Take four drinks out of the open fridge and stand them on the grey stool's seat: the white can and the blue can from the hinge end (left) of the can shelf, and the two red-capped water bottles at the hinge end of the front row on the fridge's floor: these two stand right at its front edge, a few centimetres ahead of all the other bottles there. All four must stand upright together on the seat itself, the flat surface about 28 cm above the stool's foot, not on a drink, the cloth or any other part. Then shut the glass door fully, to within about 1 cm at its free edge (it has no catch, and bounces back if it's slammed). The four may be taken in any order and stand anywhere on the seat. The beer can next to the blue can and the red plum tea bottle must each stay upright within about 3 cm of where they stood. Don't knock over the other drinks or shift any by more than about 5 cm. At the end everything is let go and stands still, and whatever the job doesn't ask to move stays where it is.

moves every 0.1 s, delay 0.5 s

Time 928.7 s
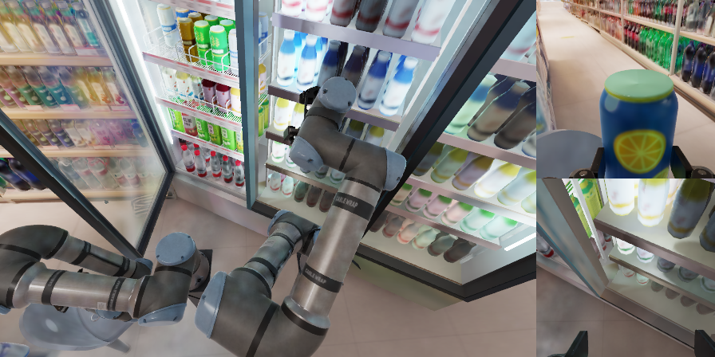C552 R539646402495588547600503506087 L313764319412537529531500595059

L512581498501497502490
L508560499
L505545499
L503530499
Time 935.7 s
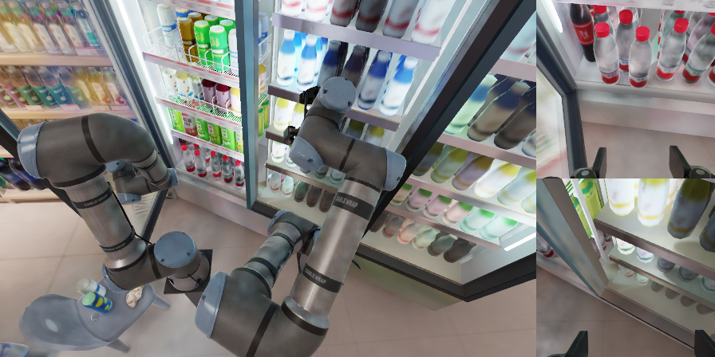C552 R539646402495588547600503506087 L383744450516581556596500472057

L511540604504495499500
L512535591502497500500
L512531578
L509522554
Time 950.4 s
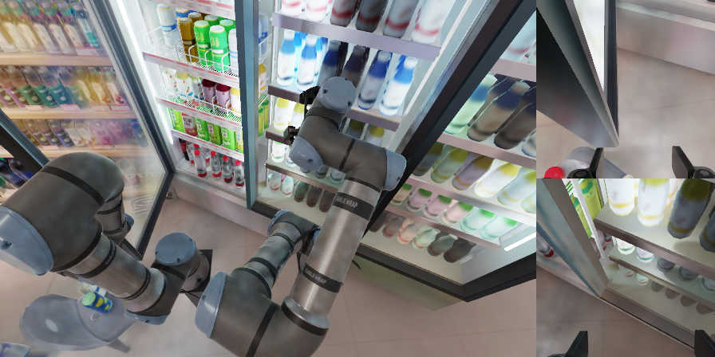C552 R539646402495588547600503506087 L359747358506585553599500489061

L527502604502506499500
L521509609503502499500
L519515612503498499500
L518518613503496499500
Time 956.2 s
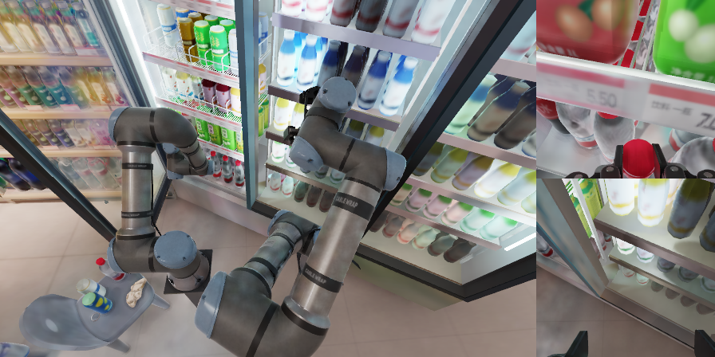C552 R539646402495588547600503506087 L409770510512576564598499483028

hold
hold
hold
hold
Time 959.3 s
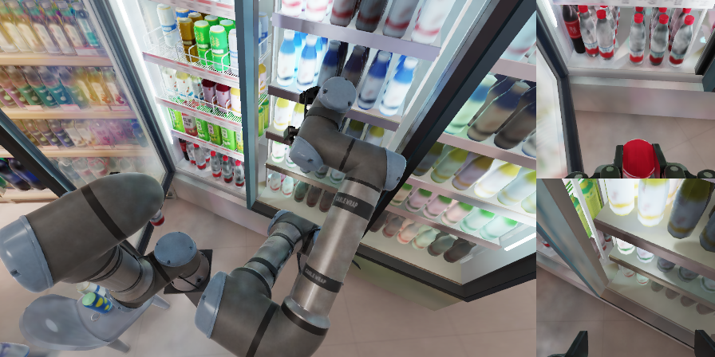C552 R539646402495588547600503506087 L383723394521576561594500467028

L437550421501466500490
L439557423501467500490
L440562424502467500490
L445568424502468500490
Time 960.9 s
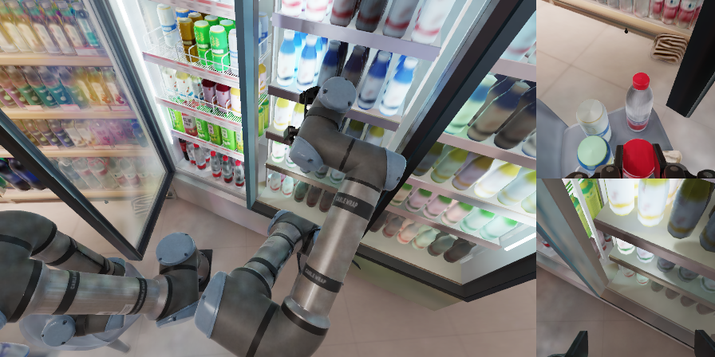C552 R539646402495588547600503506087 L338772316463576554582500557028

L501519498
L501511499
L501506499
L501503500
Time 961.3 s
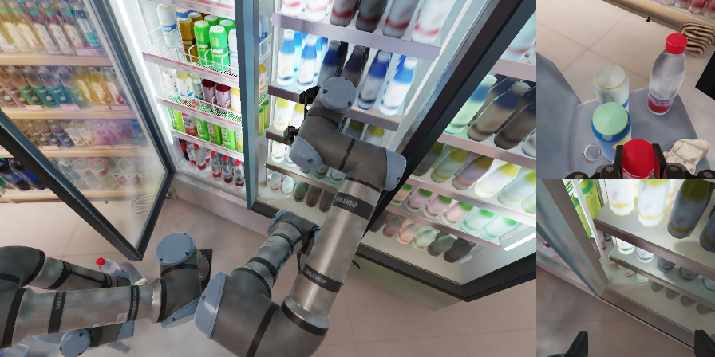C552 R539646402495588547600503506087 L335791309457575550576500565028

L501502500
hold
hold
hold
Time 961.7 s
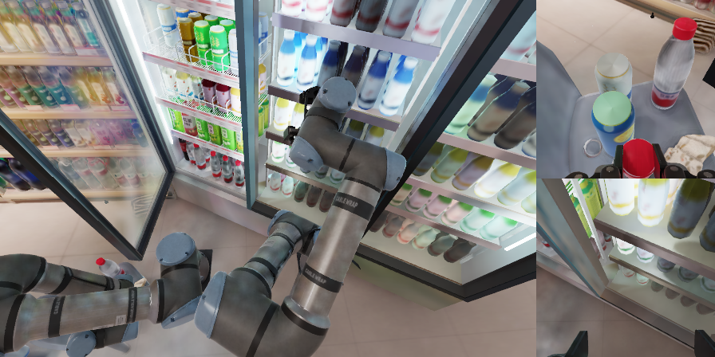C552 R539646402495588547600503506087 L335796308456575549575501566028

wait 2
L500500500500500500534
L500499500500500500534
L500499500500500500534
L500499500500500500534
L500500500500500500531
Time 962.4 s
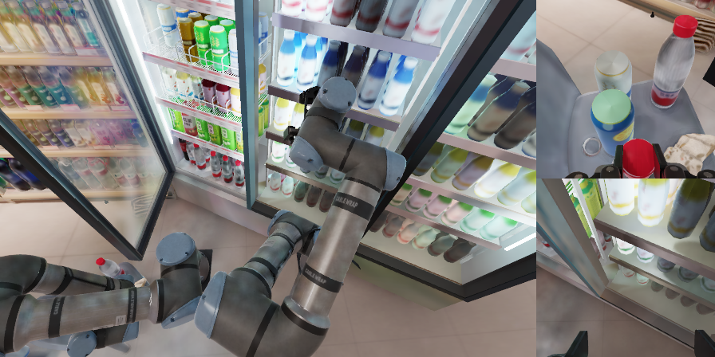C552 R539646402495588547600503506087 L335797308456575549575500566028

L500500500500500500516
hold
hold
hold
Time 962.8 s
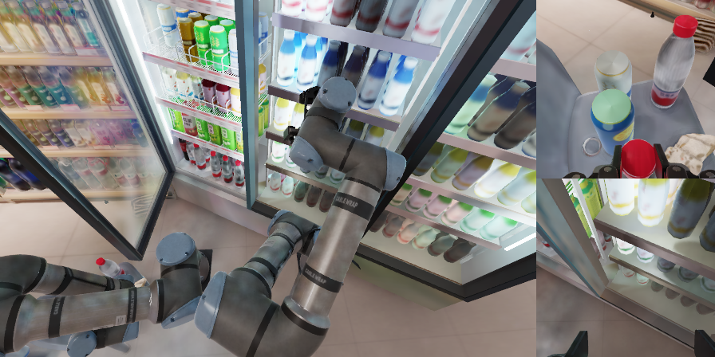C552 R539646402495588547600503506087 L335797308456575549575500566037

L503484499
L505469498
L509445506499501499500
L512427515
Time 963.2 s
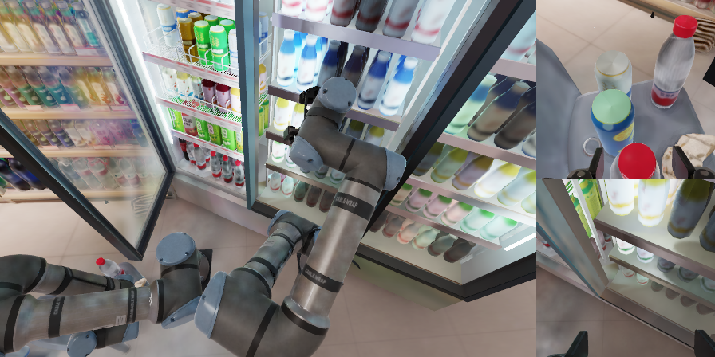C552 R539646402495588547600503506087 L335797308456575549575500566061

L515416531498502498500
L516410544498501498500
L513409554498502498500
L509409561499503499500
L495411563500507500493
L483414564502511501493
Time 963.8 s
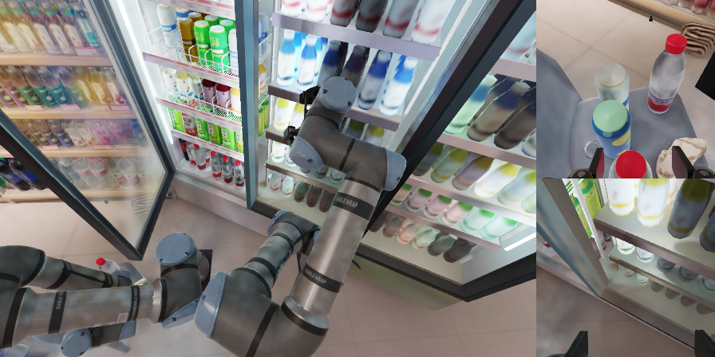C552 R539646402495588547600503506087 L337785309457576549575500566061

L469418565501511501484
L460421566500510500484
L456424567498507499480
L456426568497504498482
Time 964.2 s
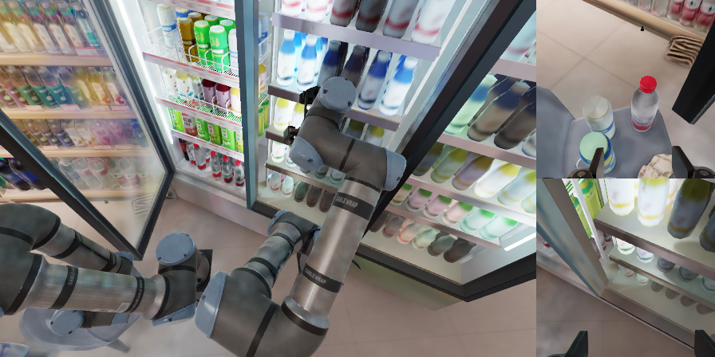C552 R539646402495588547600503506087 L339766319459577549576500565061

L463432561498507499479
L469437553499510500482
L477443542502518501479
L483448532505525503482
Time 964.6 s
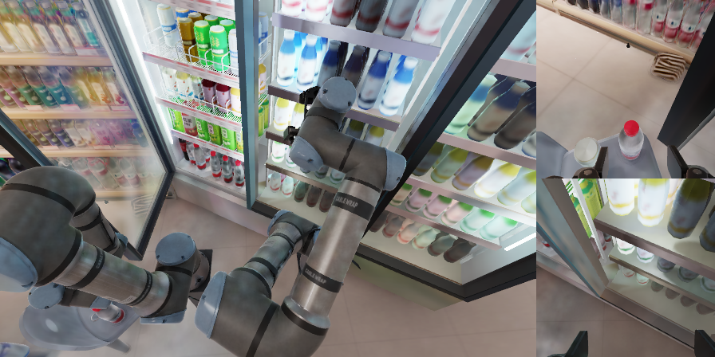C552 R539646402495588547600503506087 L333744336463577553582500558051

L489453525509532504479
L493457519511537504483
L499462519513537504479
L503468521513536503482
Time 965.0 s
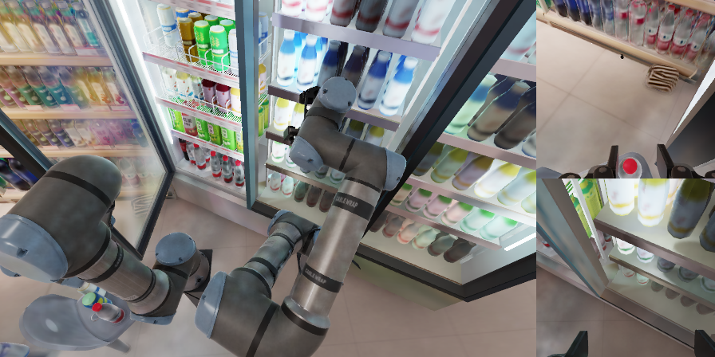C552 R539646402495588547600503506087 L323727351467578553585500553034

L509476529511527502486
L514483536508520502490
L518490538505512501495
L522495538503507501500
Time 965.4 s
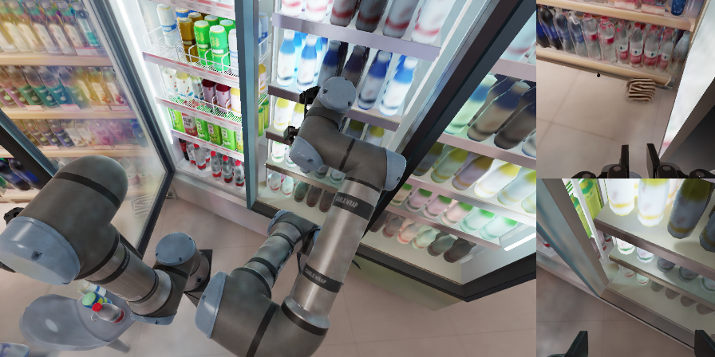C552 R539646402495588547600503506087 L320716358480574564595499531016

L522497530501504500500
L521498522
L516499514
L510500508
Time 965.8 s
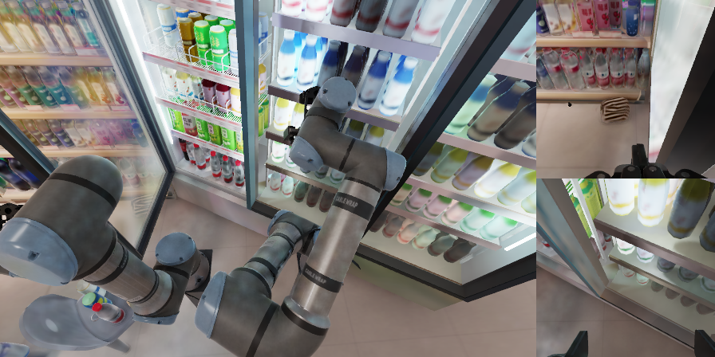C552 R539646402495588547600503506087 L321710364496568574600499507001

L506500504
L503500502
hold
hold
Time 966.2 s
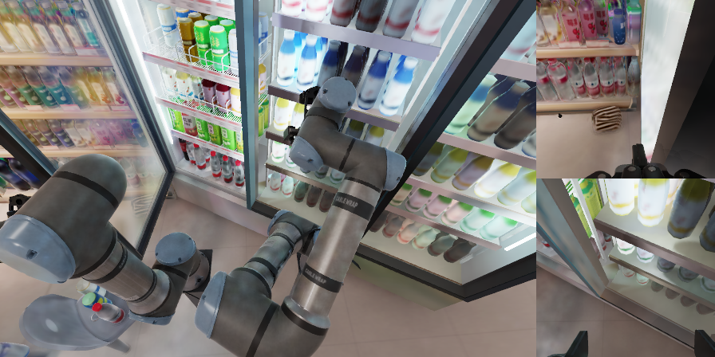C552 R539646402495588547600503506087 L327709372499566575600500502000

hold
hold
L504501500
L509501499
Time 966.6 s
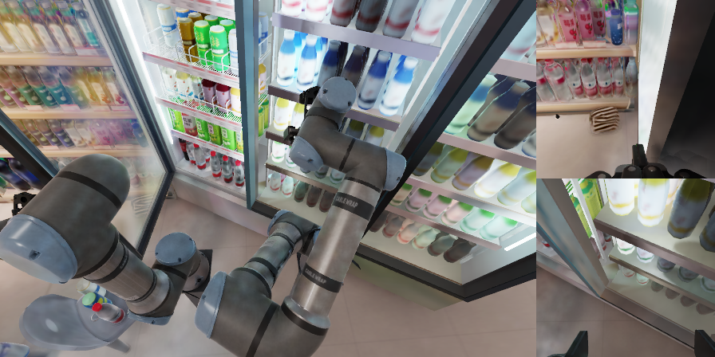C552 R539646402495588547600503506087 L329709373499566575600499502000

L517501498500501500500
L525502498
L536502497500502500500
L544503497499503500500
L555504498499503500500
L563505498499504501500
L572508500498506501500
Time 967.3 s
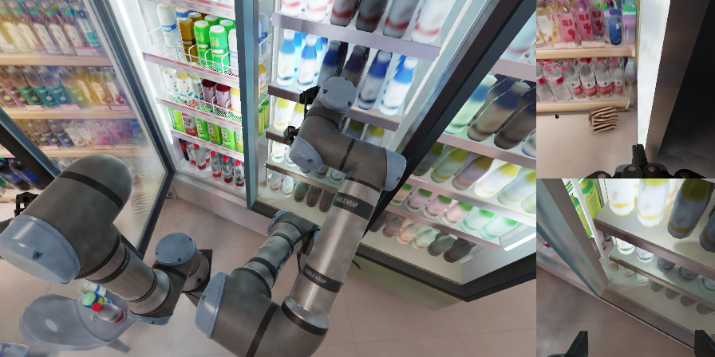C552 R539646402495588547600503506087 L331709373499566575600500502000

L578509502497508500500
L582512505495512500500
L584514507494516500500
L585516510492521501500
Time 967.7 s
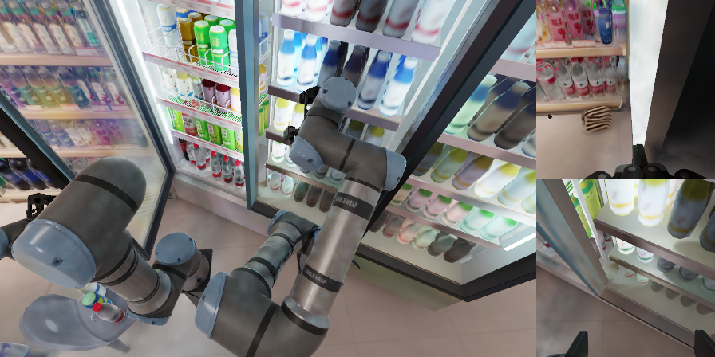C552 R539646402495588547600503506087 L339709373500567575600499500000

L585517513491526502500
L584517516491529502500
L582515519492532503500
L580511523494534502500
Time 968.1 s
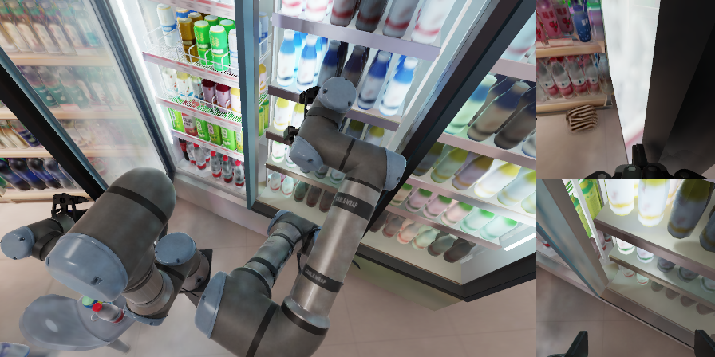C552 R539646402495588547600503506087 L359711373505569573600500493000

L579508525495535502500
L579501528498535501500
L579496530500535500500
L579490532502533498500
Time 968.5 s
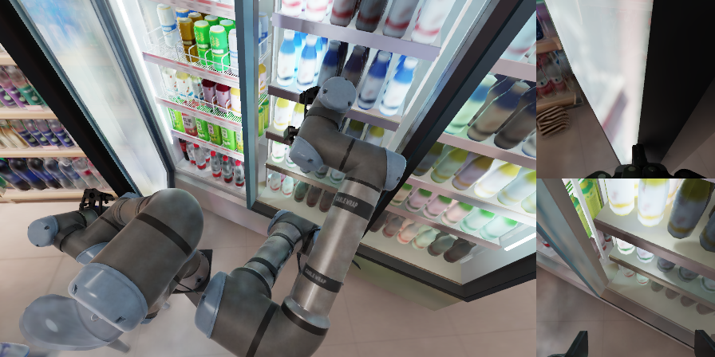C552 R539646402495588547600503506087 L377714376516573567597500477000

L579485533503531497500
L578480536504528495500
L576477537504525494500
L574475540505520494500
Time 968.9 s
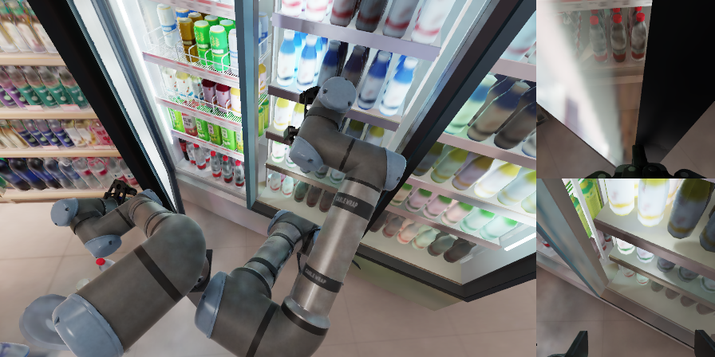C552 R539646402495588547600503506087 L398716383534576555585500448000

L573474543505517494500
L571474546504512494500
L570474548504508495500
L568475551503504495500
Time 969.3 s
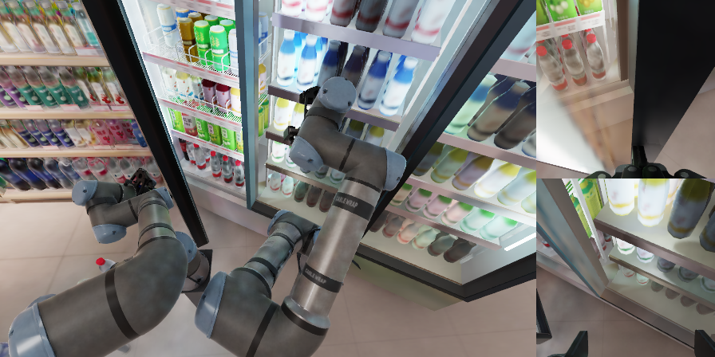C552 R539646402495588547600503506087 L417714392549575546568500427000

L566476554503500496500
L564477557502497496500
L562478559502495497500
L559480560502493497500
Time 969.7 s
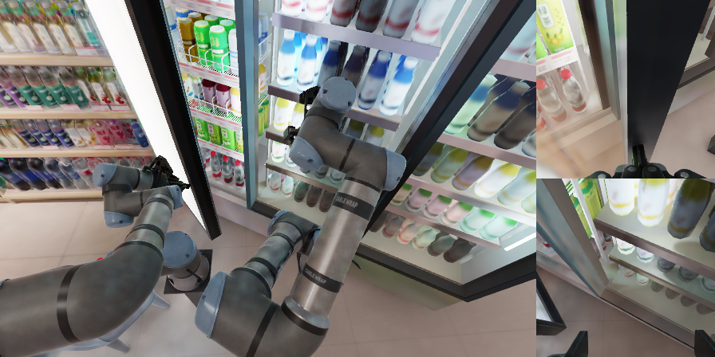C552 R539646402495588547600503506087 L434708402558570540557500418000

L555482560502492497500
L550484557502491498500
L545486554501491498500
L538488549501491498500
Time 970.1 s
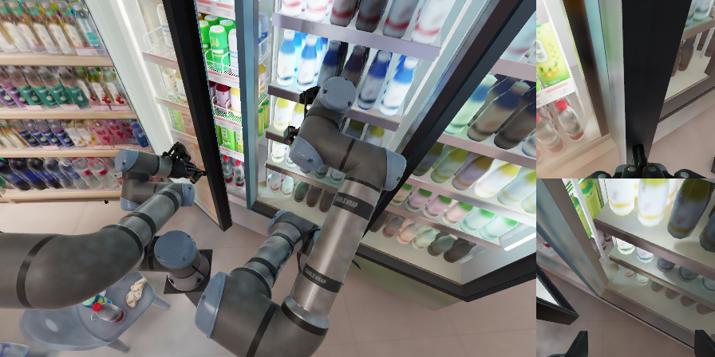C552 R539646402495588547600503506087 L448703413561568541555500417000

L533489545501491498500
L527491539501492498500
L523493534501492499500
L518494528501494499500
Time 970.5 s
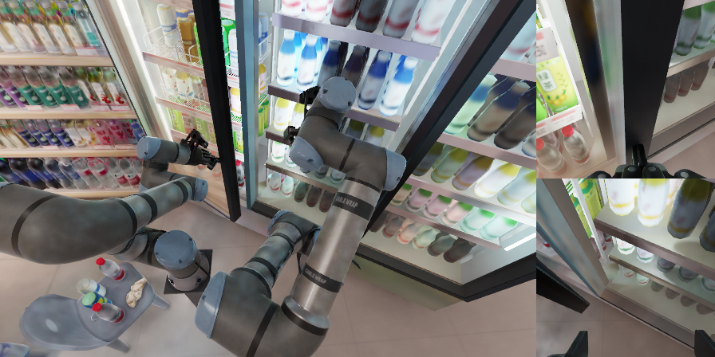C552 R539646402495588547600503506087 L463698429560566546561500421000

L514496522501495499500
L510497515501497499500
L506498510
L503499506
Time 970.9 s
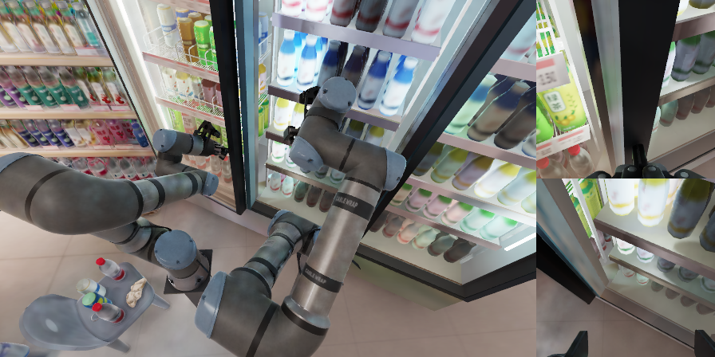C552 R539646402495588547600503506087 L471695440557565551566500425000

L502500503
L501500502
hold
hold
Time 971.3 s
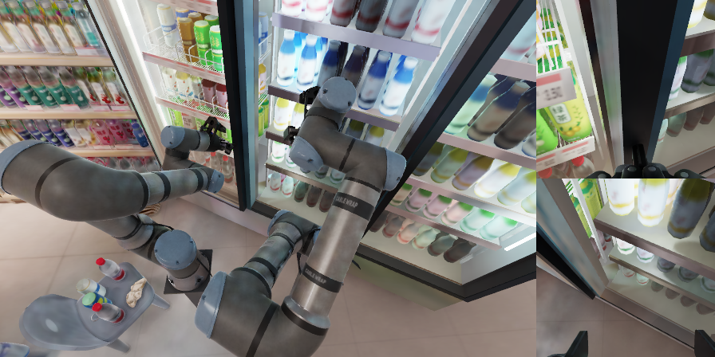C552 R539646402495588547600503506087 L474694445555564554570500428000

hold
hold
hold
hold
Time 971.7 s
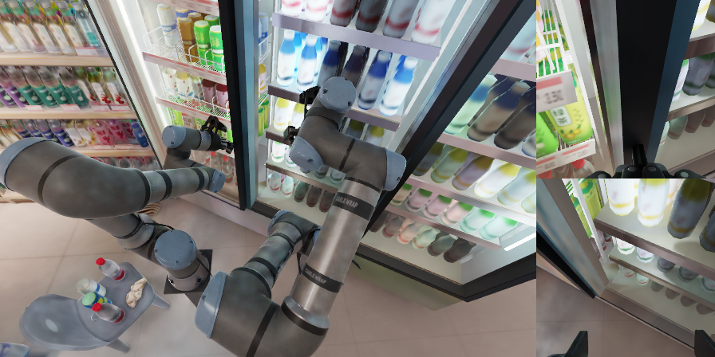C552 R539646402495588547600503506087 L475694447555563554570500429000

L500500501
L501500502
L501500503
L501500504
L501500503
L501500502
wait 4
L491500492500500500514
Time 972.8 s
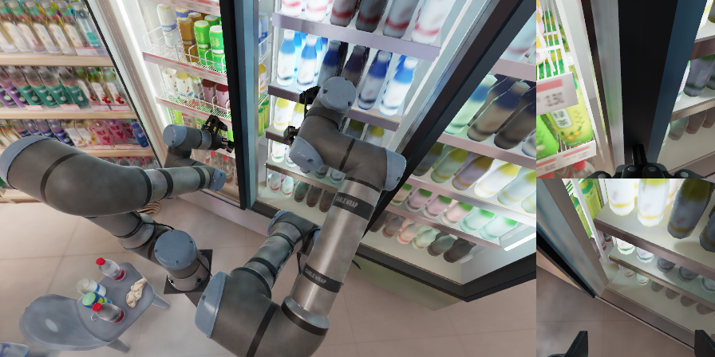C552 R539646402495588547600503506087 L476694448555563554570500429000

L482500485500500500514
L468500473500500500540
L458501465500500500540
L455501462500500500540
L456501462500500500540
L467501472500500500540
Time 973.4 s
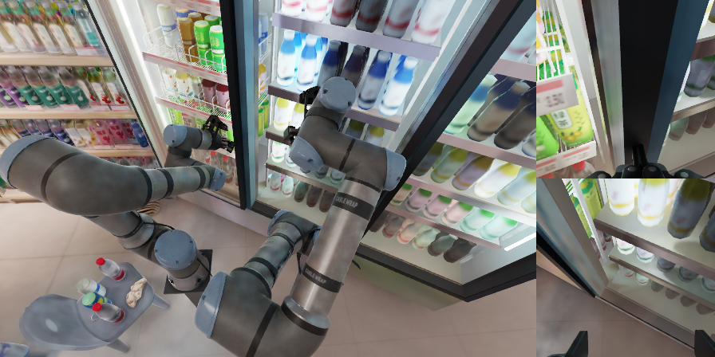C552 R539646402495588547600503506087 L475694447555563554570500429000

L479501481499500501540
L488501489499500501540
L494501494499500500536
L497501496500500500527
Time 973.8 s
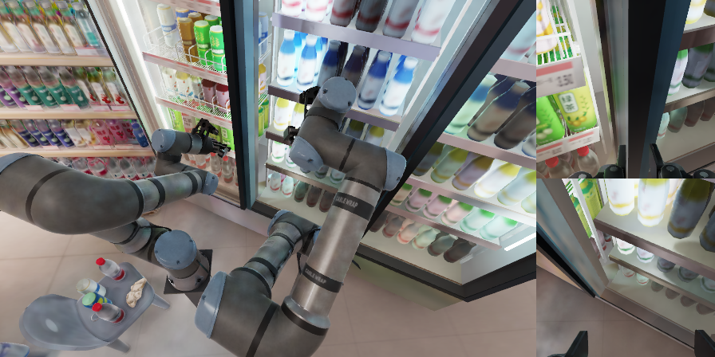C552 R539646402495588547600503506087 L466694440555563555570500429030

L498501498500500500515
L499501498500500500505
hold
hold
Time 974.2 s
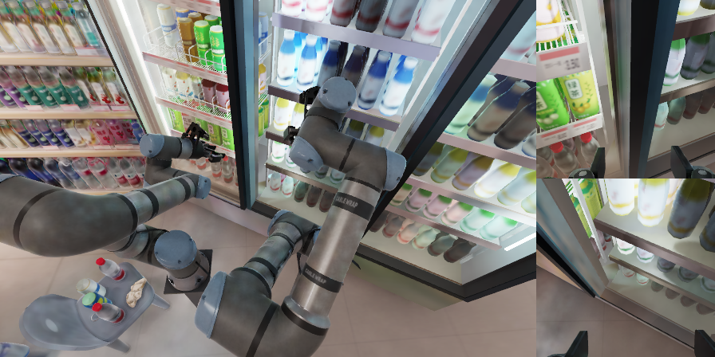C552 R539646402495588547600503506087 L460694435555563554570500429065

hold
hold
hold
hold
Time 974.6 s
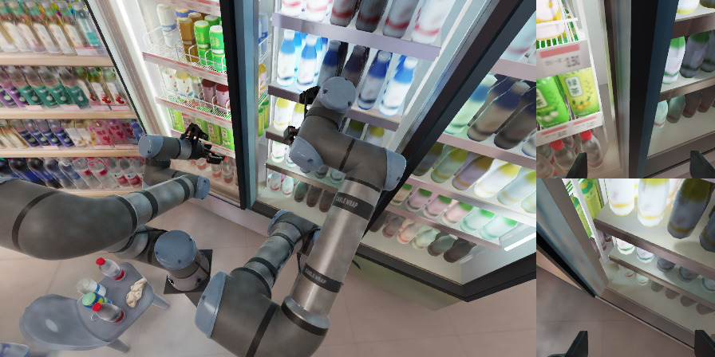C552 R539646402495588547600503506087 L460694434555564554570500429087

hold
hold
hold
hold
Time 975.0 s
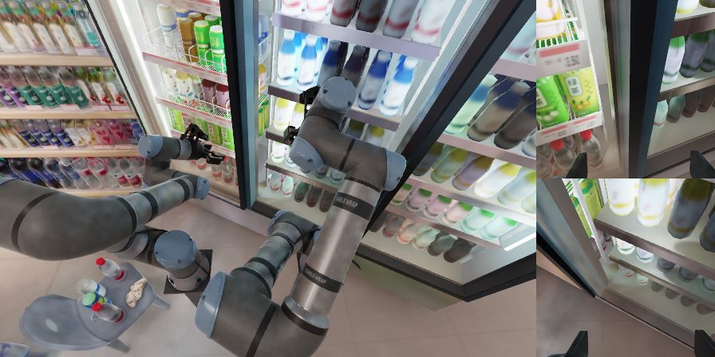C552 R539646402495588547600503506087 L460694434555564554570500429087

hold
hold
hold
hold
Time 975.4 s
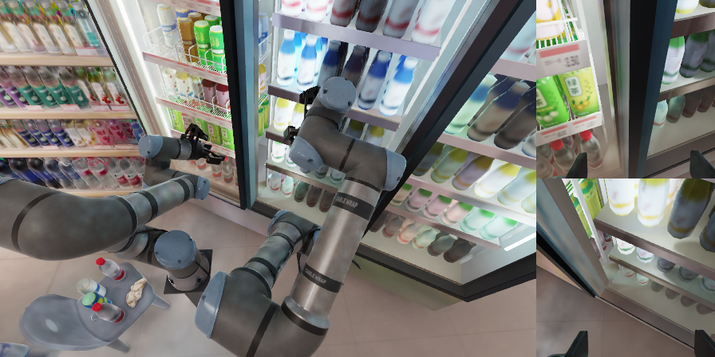C552 R539646402495588547600503506087 L460694434555563554570500429087

hold
hold
hold
hold
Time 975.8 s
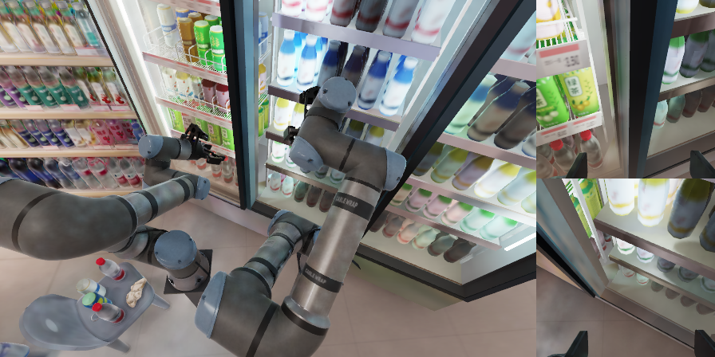C552 R539646402495588547600503506087 L460694434555564554570500429087

done
